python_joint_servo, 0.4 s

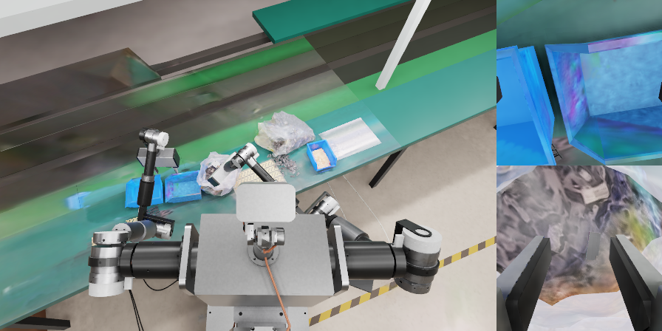R joints 139 -114 -129 -61 16 83 -5, 476 181 107, 32 36 -88, 79 -61 4, 30. L joints -111 -88 103 -113 -10 130 -17, 473 408 132, 4 -1 -100, -2 -100 1, 82. Camera -172 22 1291, 50 2 -86, 1 -100 -1
right.servo_j([2.423, -1.996, -2.246, -1.070, 0.278, 1.456, -0.079])
right.gripper.move(0.030)
left.servo_j([-1.940, -1.529, 1.800, -1.964, -0.166, 2.276, -0.297])
left.gripper.move(0.082)

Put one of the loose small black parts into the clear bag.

right.servo_j([2.438, -1.989, -2.199, -1.293, 0.276, 1.690, -0.057])
right.gripper.move(0.029)
